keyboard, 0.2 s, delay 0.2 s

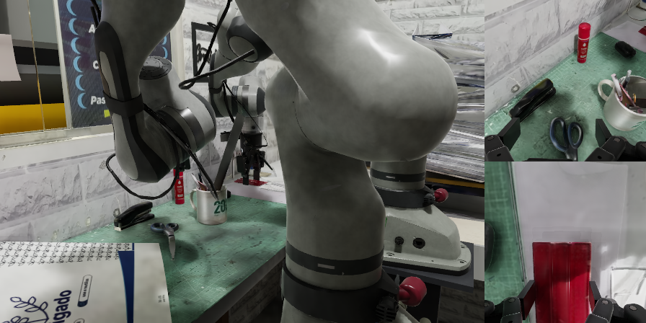R 30 326 1268, 0 100 0, 58 0 81, 62. L -203 218 887, -14 70 70, 98 0 19, 87. Camera 372, 0 20 98, 100 0 0

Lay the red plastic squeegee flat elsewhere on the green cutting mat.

R> a1 r4 s1 x40
